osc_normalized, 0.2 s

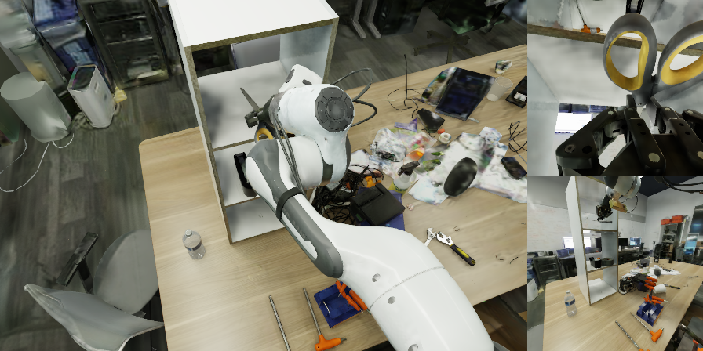R 777 67 682, 73 14 -67, -20 98 -1, 21. Camera 201 223 1264, 55 -15 -82, -28 -96 -1

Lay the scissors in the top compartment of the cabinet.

[0.165, 0.008, -0.016, 0.002, -0.006, -0.023, 1.00]
